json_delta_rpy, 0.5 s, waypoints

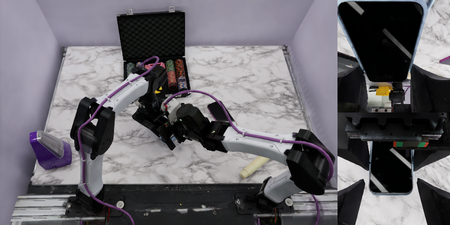R 246 28 112, 51 60 -61, 76 -65 0, 87. L 271 56 93, -18 -18 -97, 75 -67 -1, 75. Camera -162 45 954, 50 -1 -87, -2 -100 0

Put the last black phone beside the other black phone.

{"right": {"position": {"x": 0.3, "y": -0.3, "z": -0.1}, "rotation": {"roll": -0.1, "pitch": 0.0, "yaw": 0.0}, "grip": 0.65}, "left": {"position": {"x": 0.1, "y": 0.2, "z": -0.1}, "rotation": {"roll": 0.1, "pitch": 0.0, "yaw": 0.0}, "grip": 0.70}}
